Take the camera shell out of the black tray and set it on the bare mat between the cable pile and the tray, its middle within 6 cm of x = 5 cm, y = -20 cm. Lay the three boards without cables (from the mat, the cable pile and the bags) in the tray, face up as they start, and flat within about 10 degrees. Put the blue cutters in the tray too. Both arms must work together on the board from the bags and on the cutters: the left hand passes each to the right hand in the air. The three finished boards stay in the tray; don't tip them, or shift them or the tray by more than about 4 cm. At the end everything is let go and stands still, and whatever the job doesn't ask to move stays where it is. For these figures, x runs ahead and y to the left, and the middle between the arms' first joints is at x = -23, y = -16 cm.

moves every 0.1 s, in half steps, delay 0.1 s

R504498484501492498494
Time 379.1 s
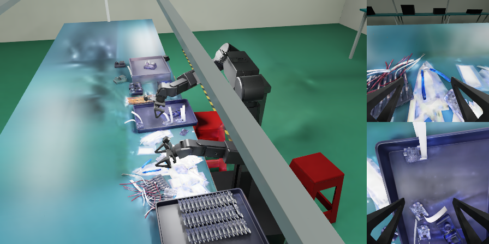C535 R460752635472596496489501599099e518709696 L467748522407536491490500599099e588747524

R505492469502486497494 L498494496
R512488439504474495484e454470479 L498494496
R512482418505466496487e436460469 L500496497
R525480414508456496481 L498496496
R542484407506452492489 L498496496
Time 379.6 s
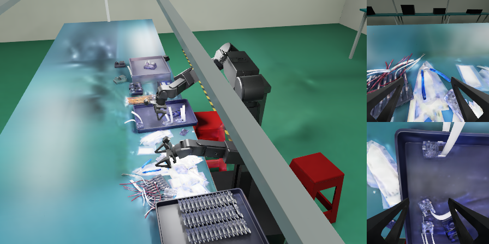C535 R463751624478598496470497596077e510705692 L467748522407536491490500599100e588747524

R564492418505450489487 L498496499
R575496430507450490494e457462471
R587494451507452490494e458452482
R591490467509448494500
R607500471505450489500
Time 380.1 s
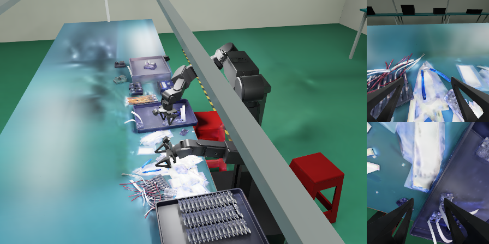C535 R479751608490599497434496575061e500699684 L467748522407536491490500599100e588747524

R619510475507450487500
R600526478504460491500e477486474
R579540483503468492500e477488471
R536536494504482498500
R513534495498492499500
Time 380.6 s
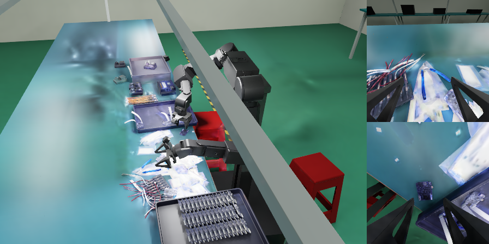C535 R502757604500600501413499549060e497697679 L467748522407536491490500599100e588747524

R504522498e491492491
R504514505e490490493
R498500503
R491494496
R494496495
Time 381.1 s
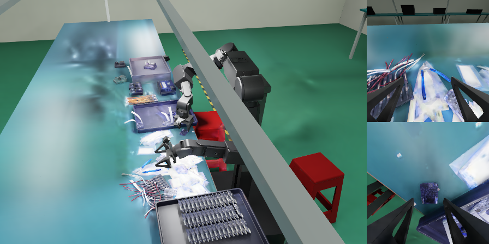C535 R505761604501600501411501547060e496696678 L467748522407536491490500599100e588747524

R494496495
R494496495
R495496496
R496498499
hold
hold
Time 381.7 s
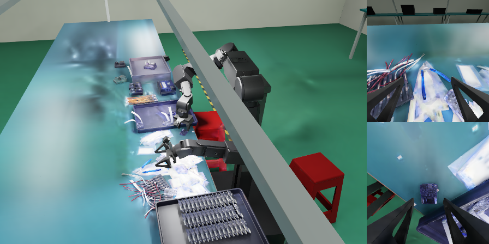C535 R504761603501600500411501547060e496696677 L467748522407536491490500599100e588747524

R499506502
R499512502502498501500
R502514504e485480487
R506518502501496498500e480474483
R504516505504492498500
R508518506
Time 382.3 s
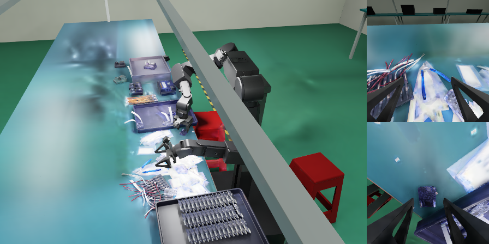C535 R502762602499600499411499545060e493693676 L467748522407536491490500599100e588747524

R511520505
R512522504e491492486
R512520504e487486483
R507518507506496499500
R502516504
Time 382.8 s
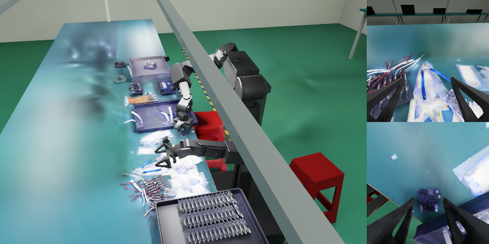C535 R503766603500600500410500544060e492692674 L467748522407536491490500599100e588747524

R506518505
R509520504
R509522504
R512520504
R500500500500500500500
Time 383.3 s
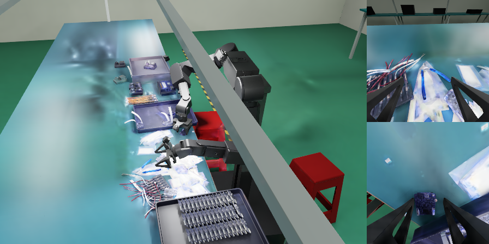C535 R502767603498600500410499544060e491691673 L467748522407536491490500599100e588747524

hold
R502500501
R508500503
R508500503
R508500503
R505502504501500498485
R505502504501500498485
R505502504500500500478
R505502504500500500487
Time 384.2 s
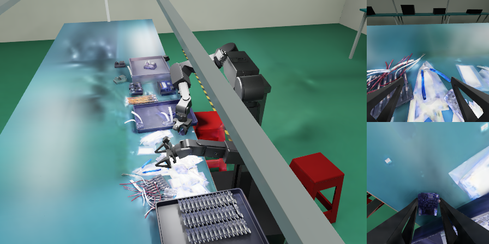C535 R502767603498600500410499544042e491691673 L467748522407536491490500599100e588747524

R504502501500498500491
R504502501501498498492
R503502502501500498492
R502480501500496500490
R503458500500494500490
R480424490497486500490
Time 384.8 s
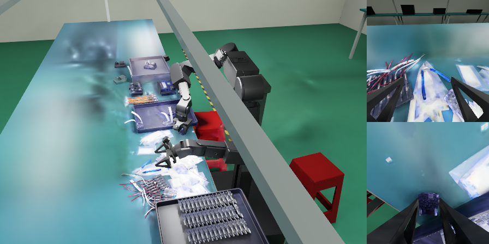C535 R502767603498600500410498544040e491691673 L467748522407536491490500599100e588747524

R459406488498480499490e470406501
R404426476496482505490e468402487
R368456464497480508490
R350492476502488504490
R345498482503488502490
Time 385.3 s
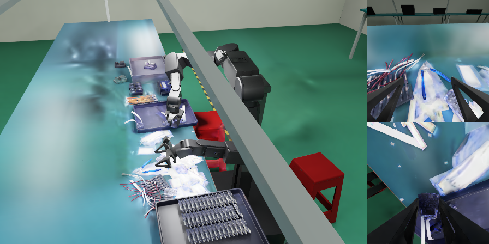C535 R490750599500600499403501524040e485673672 L467748522407536491490500599100e588747524

R345494527502488504490
R350490562500488507490
R380496608504492505490
R403500635504494505490
R422504646503492502490
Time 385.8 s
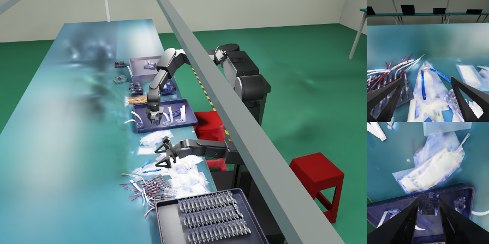C535 R462750604501600498400501503040e484665670 L467748522407536491490500599100e588747524

R429502643503490502490
R427498640503490502490
R428496638503490502490
R426496641505492504490
R428496641503494502490e509504519
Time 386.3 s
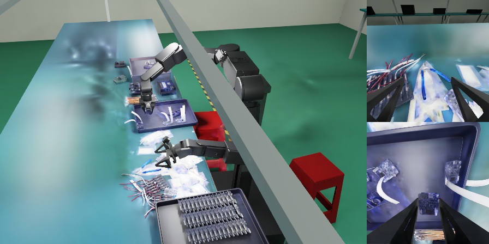C535 R446752639502600498402501482040e488661681 L467748522407536491490500599100e588747524

R436516619500496503490e502518504
R447538590496502502490
R484566553
R501572513
R505552494
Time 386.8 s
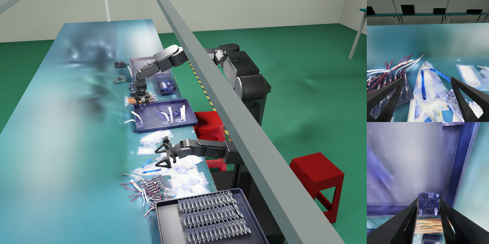C535 R434759663500600499403499477040e488664680 L467748522407536491490500599100e588747524

R501534498
R497514508
R497506508
R500506503
R502506501
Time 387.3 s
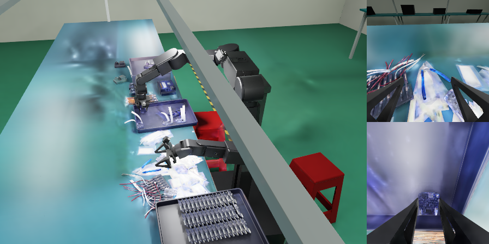C535 R434764662500600499403500476040e487668677 L467748522407536491490500599100e588747524

R502506501
R500504500
hold
hold
hold
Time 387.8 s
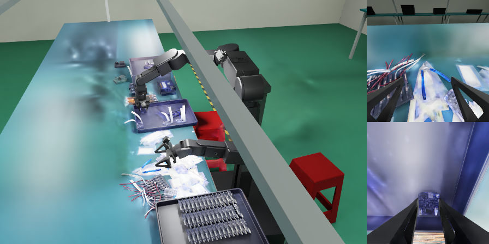C535 R434765662501600499403500477040e487669676 L467748522407536491490500599100e588747524

hold
R502500501500500500516
R502500501500500500516
R502500501500500500512
hold
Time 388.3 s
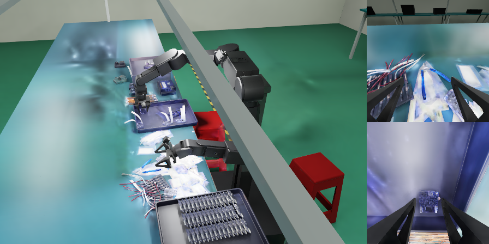C535 R434765662501600499403500477052e487669676 L467748522407536491490500599100e588747524

hold
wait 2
R501486498500508500500
R500472497500516500500
R501450498494528501500
R502434501494536501500
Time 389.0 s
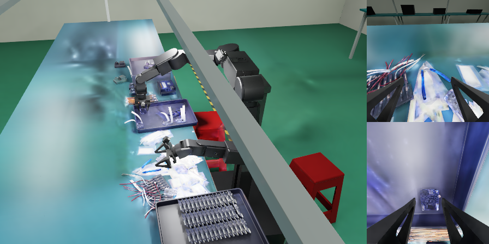C535 R435763661501600500401501486054e488668679 L467748522407536491490500599100e588747524

R520440502496542502500
R537448497498546503500
R571470490496542499507
R590486484496540499507
R608498477494538498508
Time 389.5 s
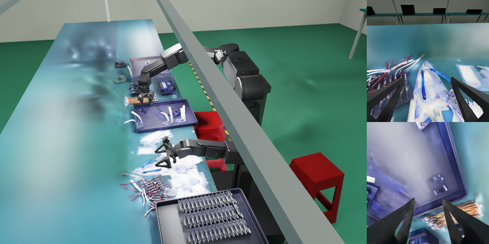C535 R443752663499600500405499532058e499665697 L467748522407536491490500599100e588747524

R611496472492538497505
R606490473492538497507
R600488474494540498505
R602490475494540498507
R605490474492540497505e555512540
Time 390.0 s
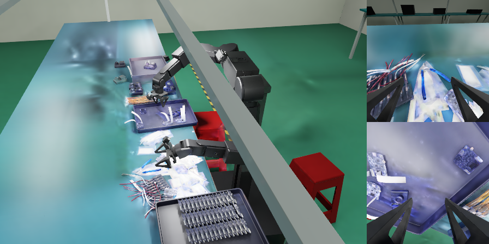C535 R466752662499600498429500570067e513667712 L467748522407536491490500599100e588747524

R597502464494530498505e539520525
R588516453494522498500
R562518451494508498500
R543518454495496496500
R517508470
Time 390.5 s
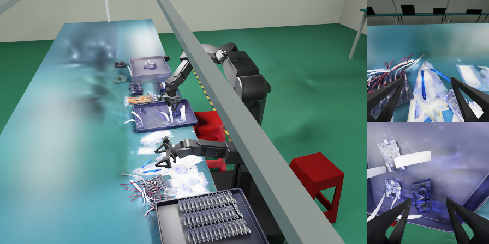C535 R484755656500600497448503585072e520671716 L467748522407536491490500599100e588747524

R507504483
R502500494
R501500496
R501500496
R501500496
R502500494
R501498496
R502498497
hold
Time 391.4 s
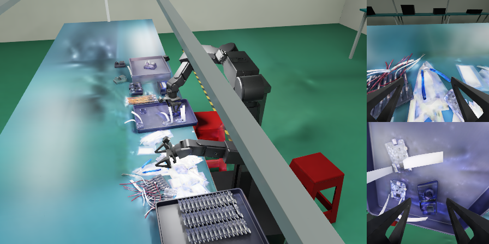C535 R486756653500600495447504585072e519673715 L467748522407536491490500599100e588747524

hold
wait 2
R500514500
R501528498
R504540498501498498500
R502546501
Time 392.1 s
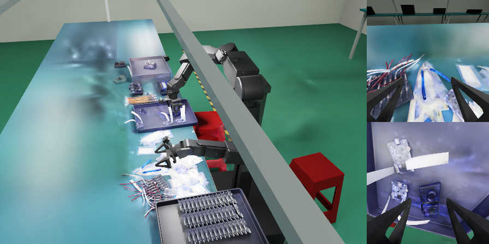C535 R487759652499600494445504584072e518674715 L467748522407536491490500599100e588747524

R495536506
R496528509
R494514508
R496508509
R495506506
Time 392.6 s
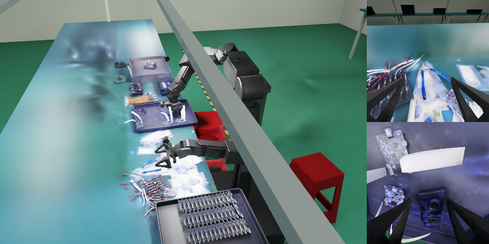C535 R487764651500600494445504583072e517677713 L467748522407536491490500599100e588747524

R494506508
R495506506
R495504506
R498504506
R498502503
hold
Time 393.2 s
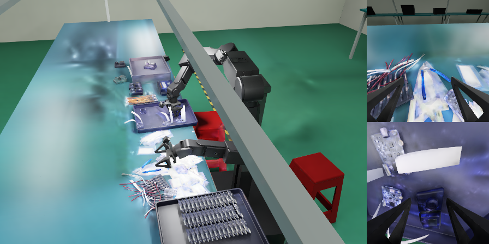C535 R487765652500600495445504584072e517677713 L467748522407536491490500599100e588747524

hold
hold
R500500500500500500464
R500500500500500500464
R500500500500500500477
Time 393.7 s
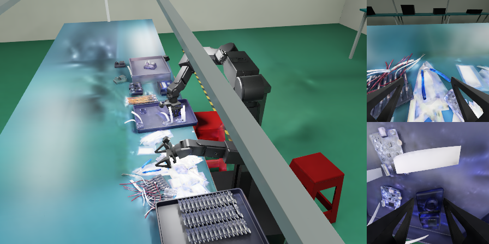C535 R486765652500600495445504584057e517677713 L467748522407536491490500599100e588747524

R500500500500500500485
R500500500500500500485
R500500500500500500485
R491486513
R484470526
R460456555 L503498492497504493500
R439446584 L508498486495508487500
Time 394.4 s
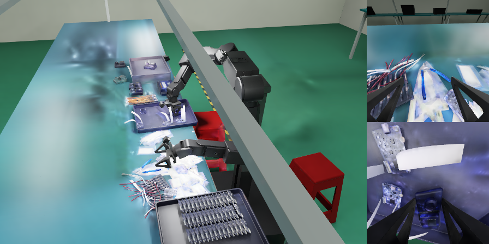C535 R487763653503600494442506582053e518675714 L467748522408538491490500600100e588747523

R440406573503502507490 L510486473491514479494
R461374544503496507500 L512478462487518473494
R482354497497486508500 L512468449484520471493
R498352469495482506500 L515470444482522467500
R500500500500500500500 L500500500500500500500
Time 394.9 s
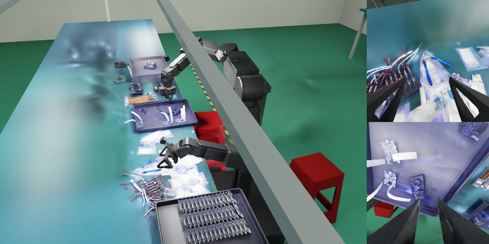C535 R479740665503600498439504579036e525663720 L472749518421562502508507599090e586743510

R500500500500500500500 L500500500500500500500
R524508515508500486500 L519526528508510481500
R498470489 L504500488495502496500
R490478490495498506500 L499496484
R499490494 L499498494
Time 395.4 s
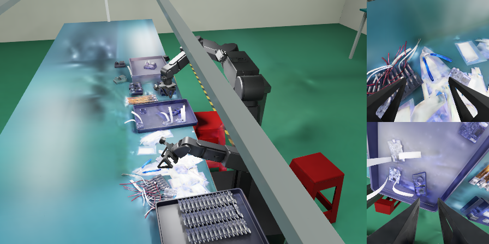C535 R479738665505600499438504579036e525661721 L473749518424565505512507599089e584742506

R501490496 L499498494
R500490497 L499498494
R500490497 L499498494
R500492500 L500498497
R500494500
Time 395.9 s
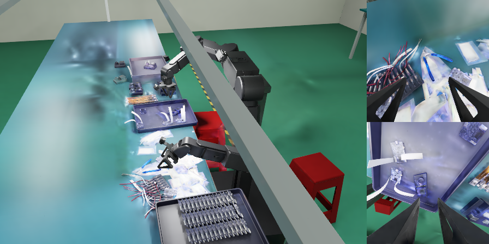C535 R479737664504600498438504578036e525661721 L473749517424565504512508599089e584742506

hold
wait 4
R505516496505500496511
R507532493510500493511
R516560482515496489526
R524582473519492484521
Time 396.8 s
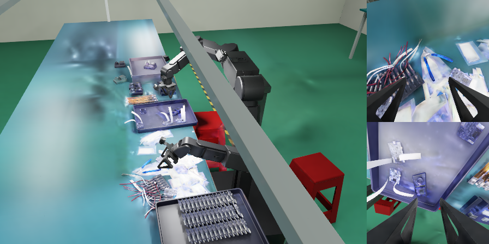C535 R479738663504600501439502579050e524662719 L473749517424565504511508599089e584742506

R534592473517494483519
R527586480514498488510e447530457
R519566487509498491506e460516466
R516548492506498495500
R500522497
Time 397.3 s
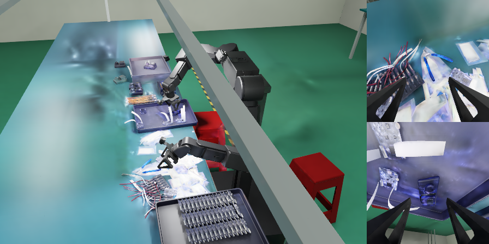C535 R486755657513598511435500576073e513669711 L473749517424565504511508599089e584742506

R502514501
R500512503
R500512503
R500512503
R500512503
R502510501
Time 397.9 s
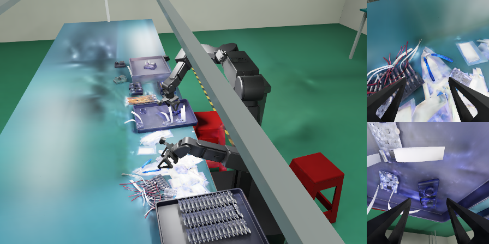C535 R485756657512599511436499577073e512669711 L473749517424565504511508599089e584742506

R504508501
R502504501
hold
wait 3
R500514500
R500528500
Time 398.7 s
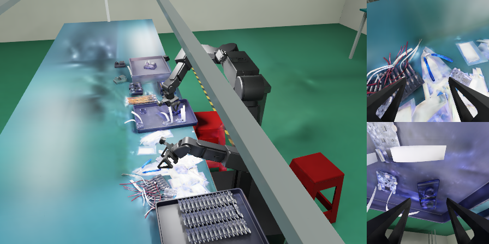C535 R485757657513598512436499577073e511670710 L473749517424565504511508599089e584742506

R503538502
R503540502
R500530503
R500522503
R499508502
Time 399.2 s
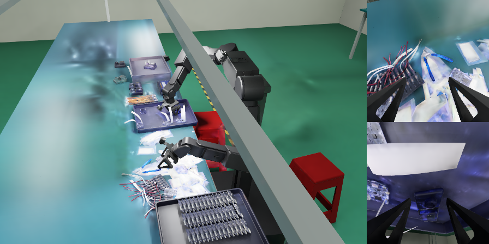C535 R485765657513598512436499577073e510674708 L473749517424565504511508599089e584742506

Re495494496
hold
hold
hold
hold
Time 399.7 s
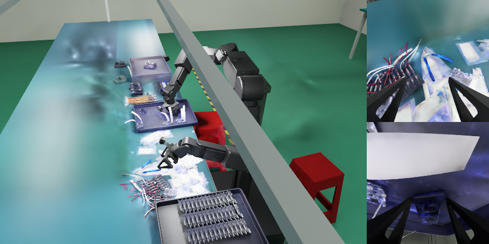C535 R486766657513598513435499576073e509674707 L473749517424565504511508599089e584742506

hold
R496498499
R497498498
R496498499
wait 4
R500502500500500500485
R500504500498500499485
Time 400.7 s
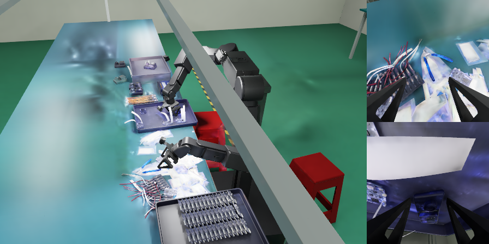C535 R486766657513598512436499577070e509674707 L473749517424565504511508599089e584742506

R500504500500500500470
R502502501500500500479
R503502500500500500484
R502502501500500500484
R502502501500500500484
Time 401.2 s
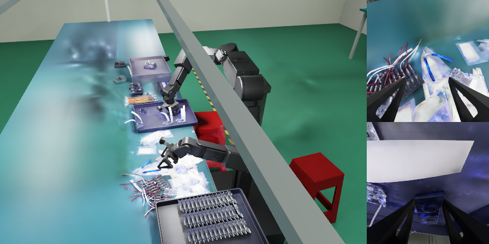C535 R485766657513598512436500577054e509673707 L473749517424565504511508599089e584742505

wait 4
R494480508 L503498492497506493471
R488462513 L506496485495510487471
R472438532500498500490 L509486467488514479485
R457420546 L510480458487518473500
R463392535499496504490 L511478451485522467500
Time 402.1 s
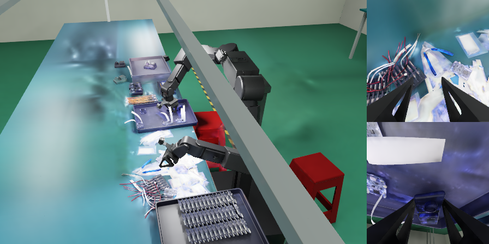C535 R483760661515598512434501575054e511669710 L476748514433574507521509597059e582738499

R481372516499492504490 L514480446482522463500
R498364482498486506490 L515490444482524460500
R511368454496480505490e508430506 L517498448483524458500e460404395
R526408413496478502490e472446477 L518506444482524457500e460390395
R532442390500478503490 L525510431475526455500
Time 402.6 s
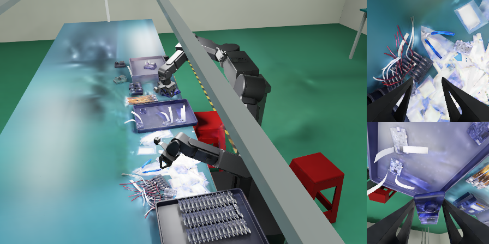C535 R479730660511598513429499571054e514655713 L481743504463592509546510588060e571722478

R553484361498472496490 L522516439482522457500
R558496362498474496490 L527522438478524455500e447356427
R553500368498478496490e409486393 L526520440480520459500e449372448
R556502368499478494490e409482376 L522516439481516464500
R547496376504476501490 L518518458490510473500
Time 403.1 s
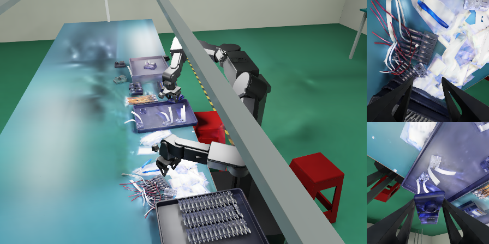C535 R489726629510598514420500560054e497652694 L486744492496600499567503574060e560692460

R546494371500478500490 L513518468492504480500
R551500371500478497490 L512512477494500488500
R549506370498478496490e454494349 L507506480496498495500
R543542388501480496490e466504352 L508506489e493464493
R522570408505480504490 L509506487e490456490
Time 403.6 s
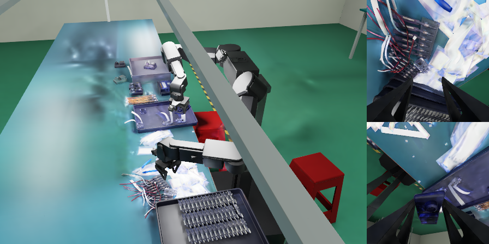C535 R500727597509599515411501545054e481654660 L487746489506600496571499571060e555684459

R510604445504484501490 L510500480494498495500
R510630475502486497490 L508502489
R506632502505490496490e504576464 L504506498
R500618507506492499490e507570473 Le488466496
R498590503504492501490 Le485458497
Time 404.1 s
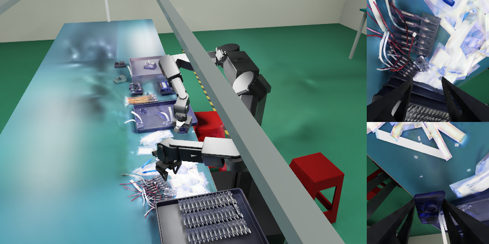C535 R503753586505599516405500531054e479666641 L488747488507600495570498571060e553679458

R500572503 L501494486
R499548504 L501496496
R499530502502498501490e507536507
R500514500e506526509 L500502503e491476499
R509508501 Le491476499
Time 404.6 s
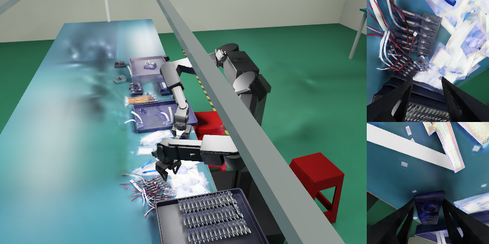C535 R501766586502598517404497526054e481676638 L488746487508600494570499571060e552675457

R499500504 L499496494
R498500503
R498500503
hold
hold
